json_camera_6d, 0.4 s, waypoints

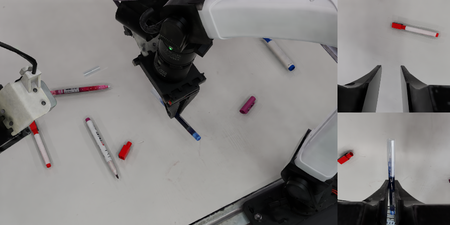R 7 -9 738, -17 38 91, 82 -46 35, 9. L -282 30 670, 14 -13 98, 53 84 3, 31. Camera 703, 0 -52 -86
{"right": {"position": [0.007, -0.009, 0.738], "rotation": [-0.550, -0.802, 0.235, 0.818, -0.459, 0.347], "gripper": 0.009}, "left": {"position": [-0.282, 0.030, 0.670], "rotation": [0.835, -0.520, -0.182, 0.534, 0.845, 0.034], "gripper": 0.031}}

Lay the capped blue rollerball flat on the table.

{"right": {"position": [-0.020, -0.013, 0.775], "rotation": [-0.419, -0.900, 0.121, 0.893, -0.384, 0.236], "gripper": 0.000}, "left": {"position": [-0.233, 0.021, 0.701], "rotation": [0.672, -0.734, -0.097, 0.716, 0.677, -0.169], "gripper": 0.032}}
